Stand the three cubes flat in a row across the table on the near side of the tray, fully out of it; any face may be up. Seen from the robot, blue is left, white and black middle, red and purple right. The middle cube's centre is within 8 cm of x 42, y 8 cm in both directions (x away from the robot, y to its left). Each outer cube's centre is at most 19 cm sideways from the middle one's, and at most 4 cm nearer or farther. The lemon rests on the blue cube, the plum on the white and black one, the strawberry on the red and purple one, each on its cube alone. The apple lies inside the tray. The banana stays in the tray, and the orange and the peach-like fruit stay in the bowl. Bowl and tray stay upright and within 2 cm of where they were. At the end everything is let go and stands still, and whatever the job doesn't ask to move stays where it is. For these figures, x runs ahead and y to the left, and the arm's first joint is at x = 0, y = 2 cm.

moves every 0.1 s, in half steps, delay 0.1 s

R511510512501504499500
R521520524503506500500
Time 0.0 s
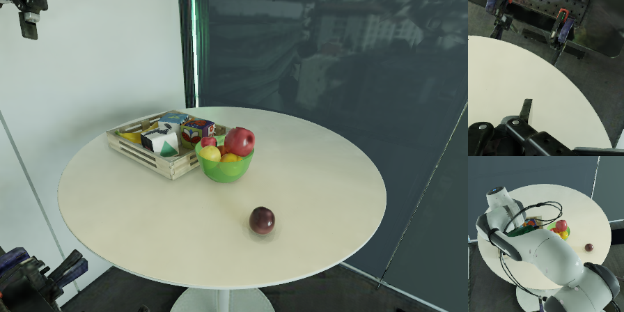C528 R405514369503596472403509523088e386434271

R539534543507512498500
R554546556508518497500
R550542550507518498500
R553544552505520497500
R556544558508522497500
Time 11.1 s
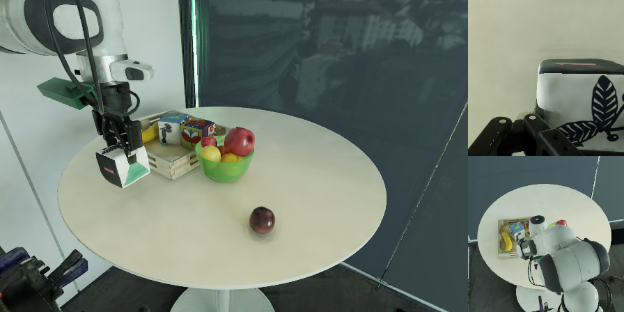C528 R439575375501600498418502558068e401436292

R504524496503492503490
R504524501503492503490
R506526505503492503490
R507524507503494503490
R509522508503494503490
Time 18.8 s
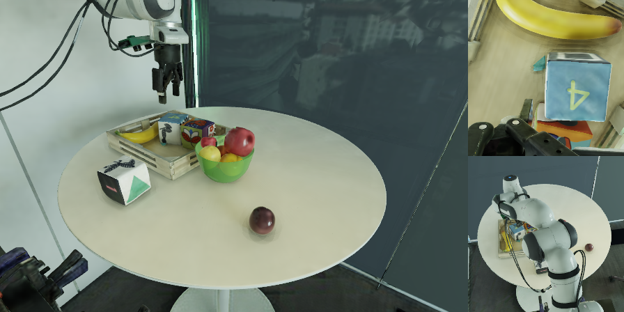C528 R452561447497600500522500598088e418465335

R506512508
R503506505
hold
R501496499
R501496496
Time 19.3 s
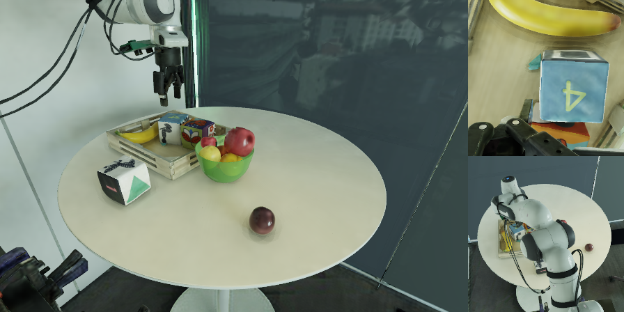C528 R452564448500600499523501597088e418467337

R500496497
R498498496
R498500496
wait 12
R497496500
R497496500
hold
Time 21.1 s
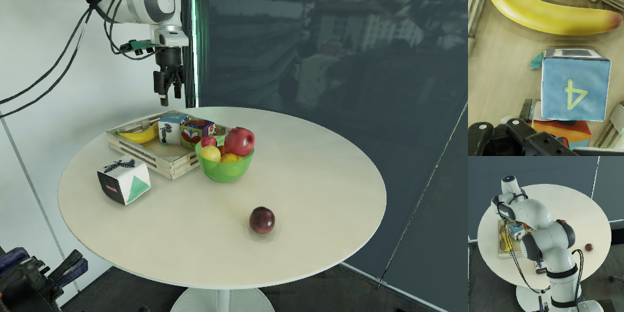C528 R453563448500600499523501597088e418467337

hold
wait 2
R500518503
R502534504
R503556505503498500500
R503568511
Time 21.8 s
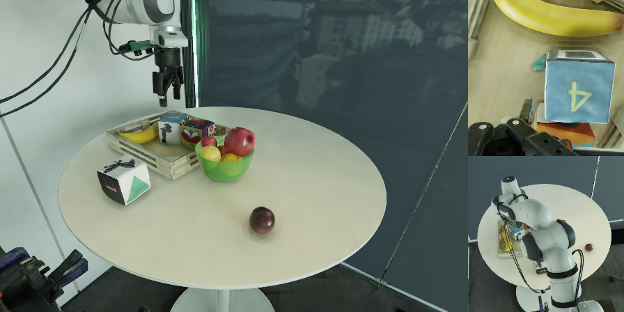C528 R452565447499600498523502597088e418467337

R505562512
R505558515
R507552517
R507538517
R509536516
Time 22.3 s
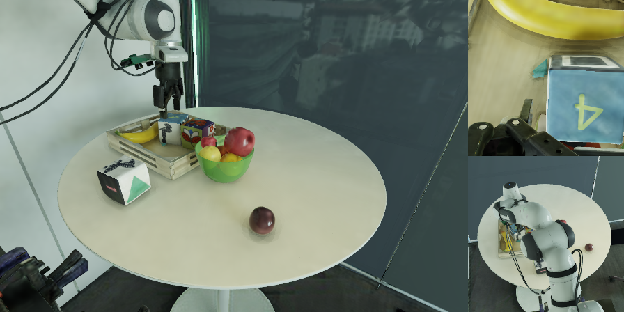C528 R451574446499600498523502597088e418469338

R509534516
R509534516
R508530515
R508530515
R508530515
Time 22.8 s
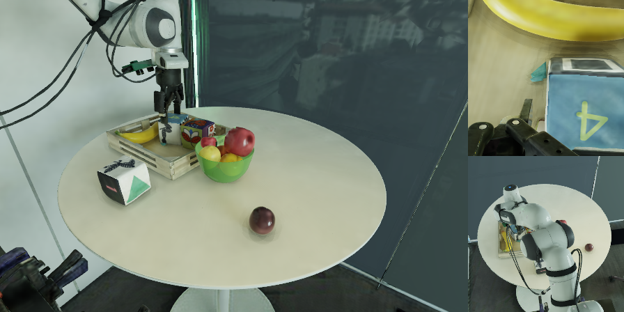C528 R451578446498600498523502597088e419470339

R508532515
R509532514
R509528514
R508526512
R509526511
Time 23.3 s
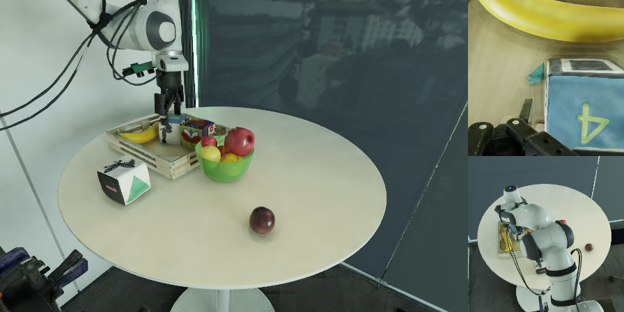C528 R451579447499600499523501597088e419471340

R509526511
R509526511
R508522509
R509510511
R508496509
R505488510
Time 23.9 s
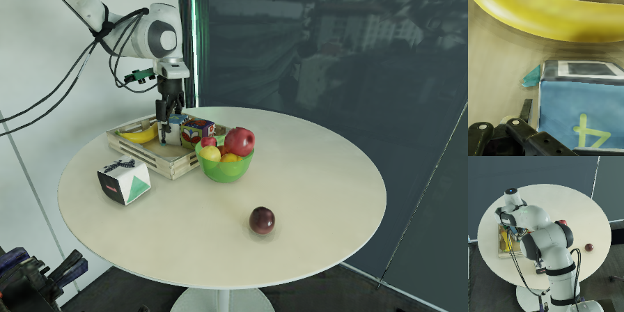C528 R452584447499600499522501597088e420473341

R503488508
R500492503
hold
R498502496
R497502495
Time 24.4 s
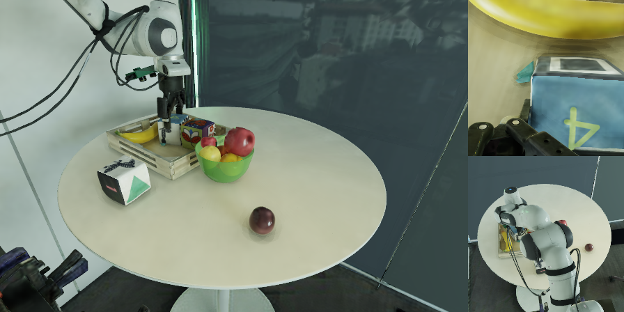C528 R453582449500600501522499598088e419473341

R498502496
R500502494
R500500494
hold
hold
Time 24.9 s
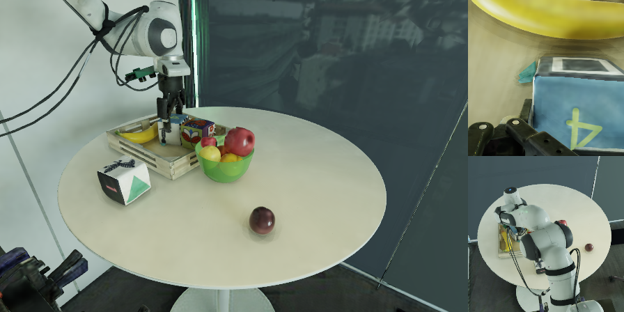C528 R453582448500600500522500598088e419473341

hold
hold
R500498500500500500460
R500498500500500500460
R500498500500500500460
R500498500500500500460
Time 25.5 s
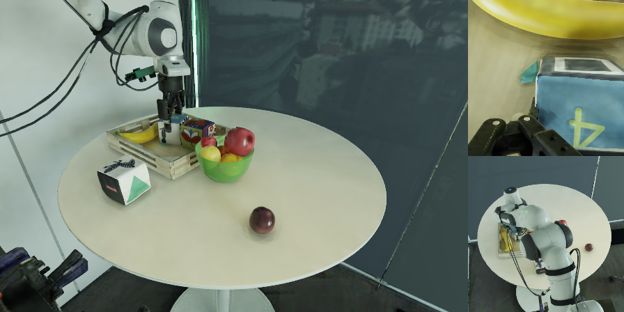C528 R453582448500600500522500598071e419473341

R499480499500500500460
R499460499500500500460
R489430485500504500460
R477404469500506500490
R460410446500510500490
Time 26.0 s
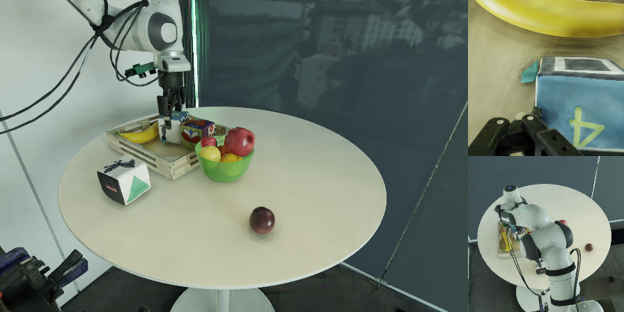C528 R453576448500600500522500598071e418470339

R446426422500514500490
R435446405499516501490
R444468415500514503490
R444478413501514501490
R443484411504516501490
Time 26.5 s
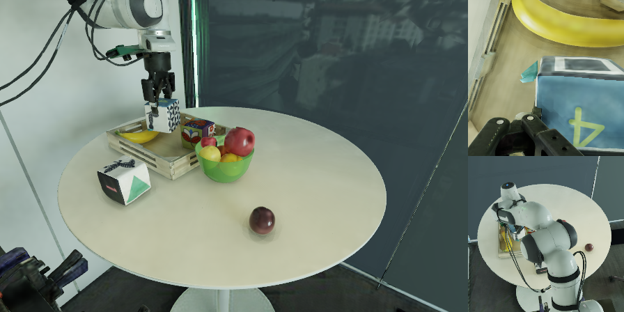C528 R445566438501600497527503596071e414458331

R437486406506518503490
R445488421506514503490
R444486418506516503490
R441488416507516501490
R437490409509518502490
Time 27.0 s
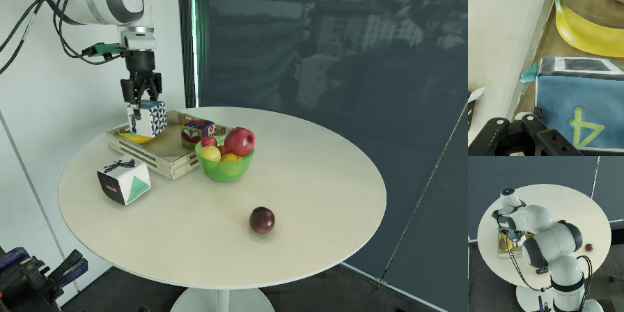C528 R437564425501600496533503594071e409450321

R446490422509514502490
R444490418509516502490
R441490416507516501490
R435494410507518501490
R445494424507516501490
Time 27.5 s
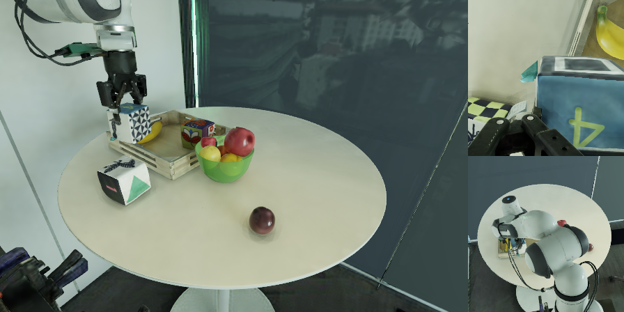C528 R430564414501600496538503592071e405443312

R443500422509516502490
R443508420509516502490
R438516413509518502490
R449512428507514501490
R454530437507516501490
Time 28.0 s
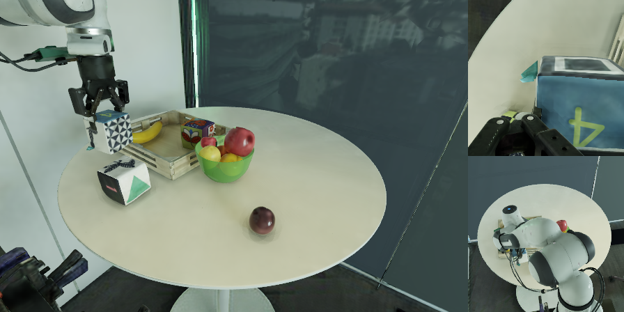C528 R421565401500600496544504590071e401439303

R462544447510516501490
R465556452509516502490
R472548462507514501490
R477542474507512501490
R484538488507512501490
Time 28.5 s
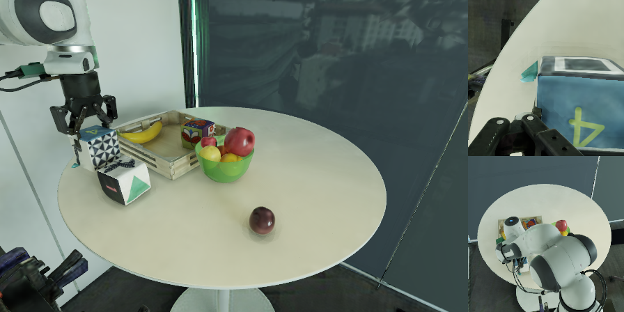C528 R416573392500600497549503587071e399438300

R487538494507510501490
R490538496507510501490
R490534496506508503490
R491530498504506501490
R493526499506506500490
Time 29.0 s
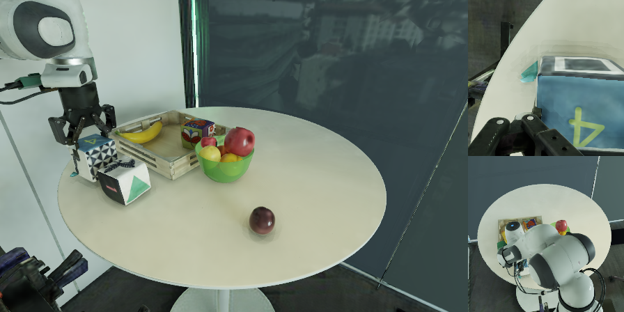C528 R414578391500600497552502586071e400439302

R493526502506506500490
R494526500506506500490
R494522500506506500490
R494516500506506500490
R496512499506506500490
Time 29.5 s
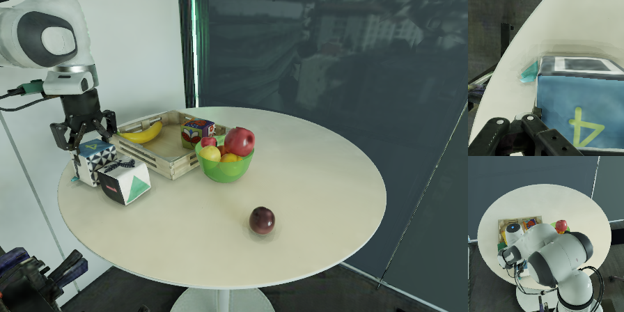C528 R414582391499600497552503585071e400439305

R496508499506504500490
R496506499506504500490
R496506499506504500490
R496504499504504498490
R497502497
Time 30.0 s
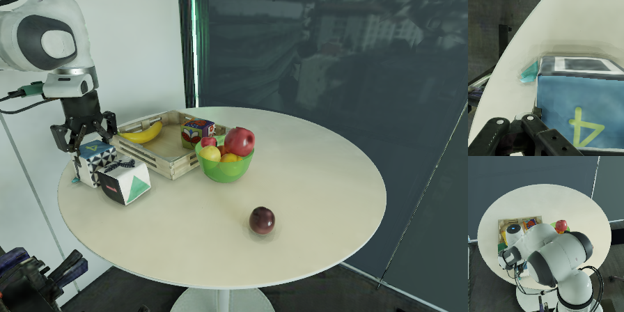C528 R414583391499600499553501585071e400440305

R497500497
hold
hold
R503496500
R503496500
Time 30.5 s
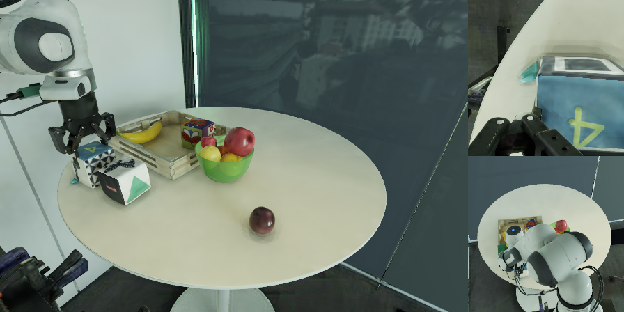C528 R413583391500600500554501584071e400440305

R503496500
R503496500
R503496500
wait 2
R501500499500500500517
R500500497499500501517
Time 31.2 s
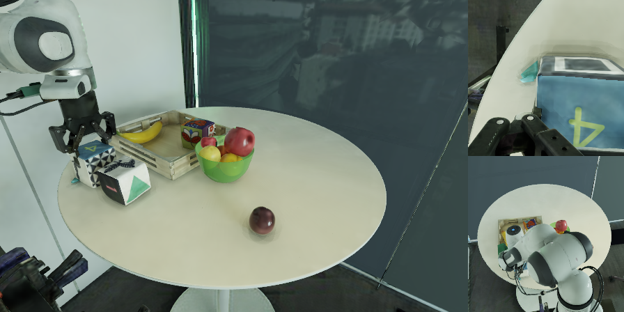C528 R414583391500600500554500584071e400439305

R500480497499500501517
R499462499499500501512
R500430500499492501500
R500406500499482501500
R512402511497468503500
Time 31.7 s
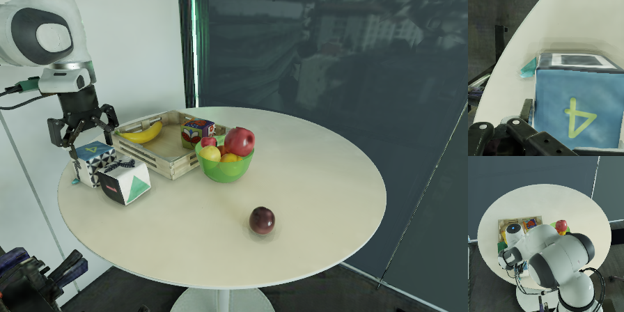C528 R415576391501600501553499585088e399438301

R522408520497456503500
R536428532497448506500
R543448541497446506500
R551464548496444507500
R554476554495444506500
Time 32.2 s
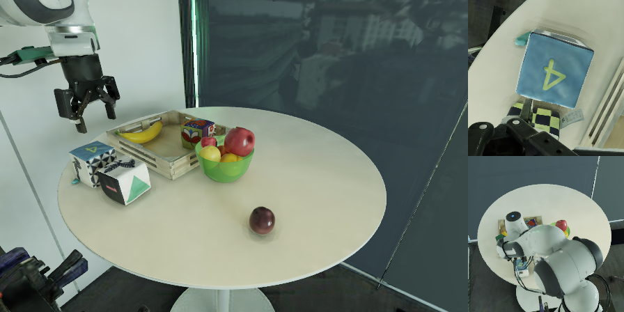C528 R422561396503600502526497596088e398436295

R556486561493444507500
R558494565493442507500
R561502567493442507500
R562506569493442507500
R563510570493442507500
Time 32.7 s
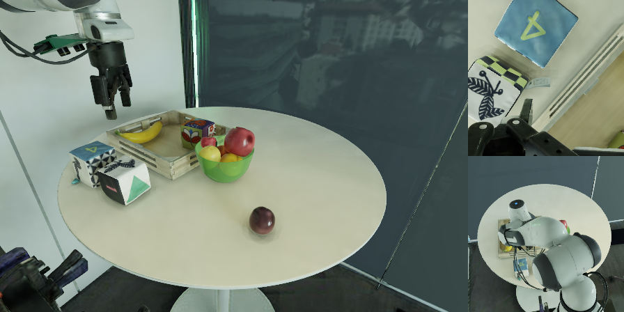C528 R432557403503600502496498600088e401438299

R562512572493442507500
R564514573495442506500
R564514573495440506500
R565516571493440505500
R566516570493440505500
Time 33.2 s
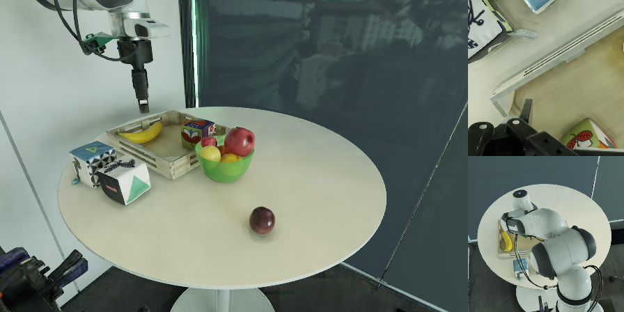C528 R444556414502600502463499593088e407442309

R568518571495440503500
R568518571495440503500
R568520571495440503500
R566522573495440503500
R565524574495440503500
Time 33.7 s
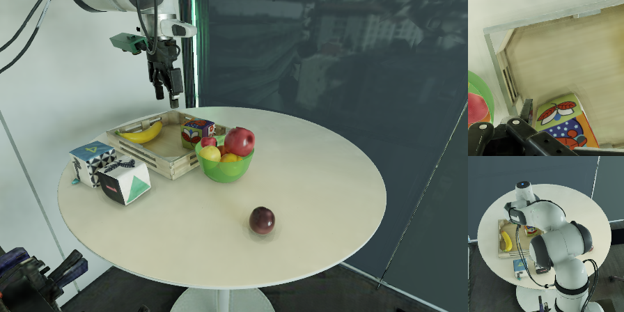C528 R457557423502600502434500575088e414448317

R562524572495442503500
R544524558495456506500
R538526553495462506500
R532526548496464504500
R529524545496466504500
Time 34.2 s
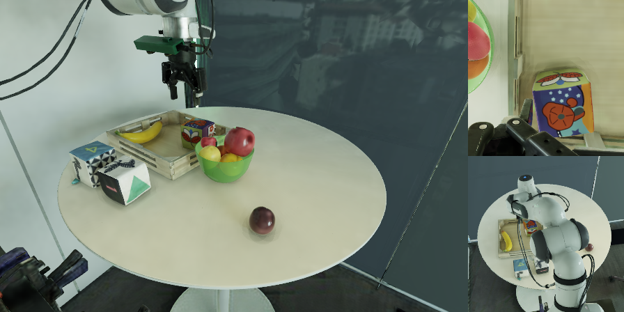C528 R468558432502600501415501553088e421456325

R524524540496470504500
R518522534496476504500
R513524530497480503500
R510526525497482503500
R508528524496484504500
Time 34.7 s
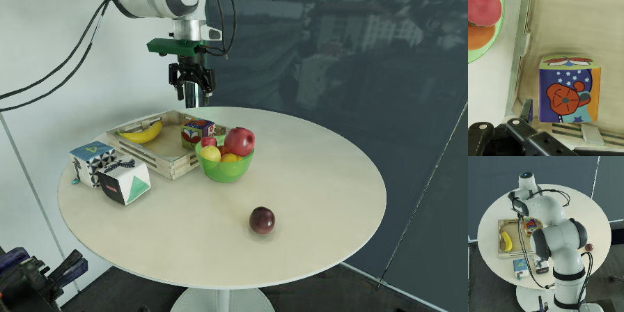C528 R472560436502600501410501544088e424461329

R507528522496484504500
R508528524496484504500
R505524521497486503500
R502522515497488503500
R499518513497490503500
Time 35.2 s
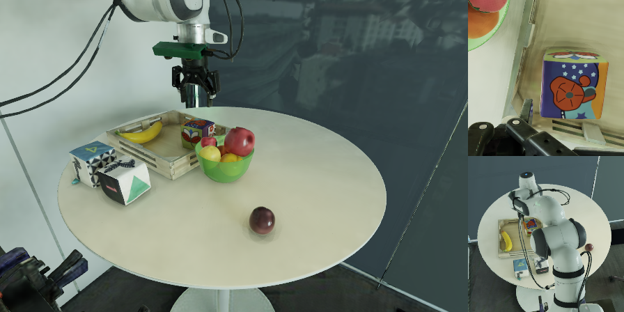C528 R474562438501600501408501540088e425464331

R496516513497492503500
R495516512497492503500
R495516512497492503500
R496516510497494503500
R499512507
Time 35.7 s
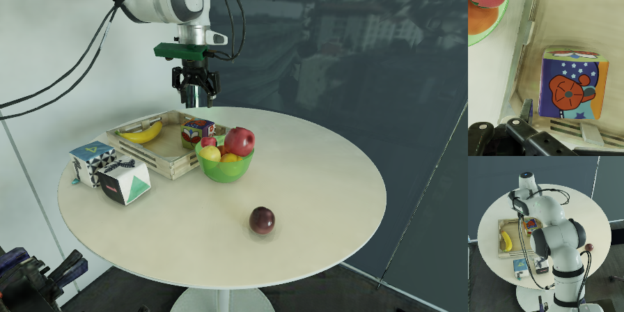C528 R474562439501600500407501538088e426465332

R500506506
hold
hold
R497496497
R497496497
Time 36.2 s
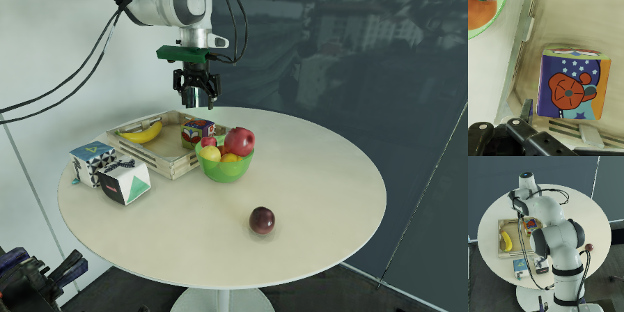C528 R474564440500600500407500537088e427467333

R497498497
R497498497
R498498496
R498498496
R498498496
R498498496
R498498496
R498498496
R498498496
R498498496
R498500496
R498500496
R498500496
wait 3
